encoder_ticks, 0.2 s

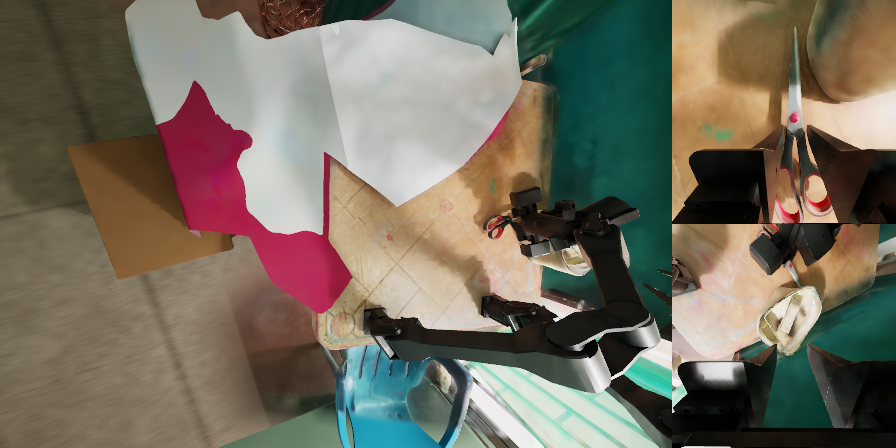R joints -56 70 84 -88 -13 -126, 154 -360 254, 33 -9 -94, 89 -29 34, 35. L joints -55 127 96 -37 6 14, 281 -228 34, 14 -37 -92, -94 -35 0, 22. Camera 298 445 515, -7 -25 -97, 2 -97 25
1411,2848,3009,1042,1903,614,35,1425,3490,3144,1627,2115,2202,22

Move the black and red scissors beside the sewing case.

1411,2848,3009,1042,1903,614,36,1426,3494,3146,1628,2116,2200,0
